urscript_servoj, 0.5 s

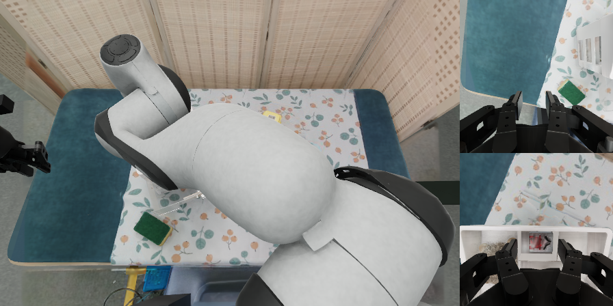R joints 43 21 -6 -100 -2 133 -27, 566 166 260, 21 7 -98, 35 -94 1, 54. L joints 30 -24 -6 -135 -3 111 -30, 390 415 356, 0 0 -100, 17 -99 0, 32. Camera 151 -25 872, 43 -1 -90, -6 -100 -1
servoj([0.7419, 0.3678, -0.1054, -1.7372, -0.0404, 2.3146, -0.4702]) # right
rq_move(93) # right
servoj([0.5226, -0.4168, -0.1098, -2.3476, -0.0445, 1.9313, -0.5172]) # left
rq_move(160) # left

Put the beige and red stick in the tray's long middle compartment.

servoj([0.7663, 0.1784, -0.1021, -1.9220, -0.0467, 2.2470, -0.4230]) # right
rq_move(0) # right
rq_move(159) # left
